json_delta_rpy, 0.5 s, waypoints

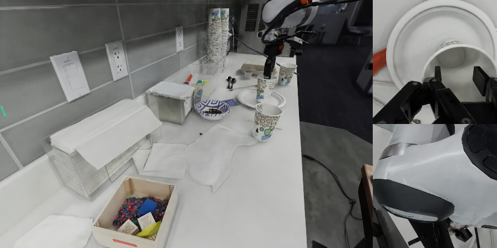R 532 -390 113, -4 1 -100, -6 100 1, 48. Camera 402 504 413, 45 -71 -54, -85 -53 -1

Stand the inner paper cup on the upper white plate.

{"arm": {"position": {"x": 10.0, "y": -3.7, "z": -6.5}, "rotation": {"roll": -0.5, "pitch": -1.8, "yaw": 0.0}, "grip": 0.53}}
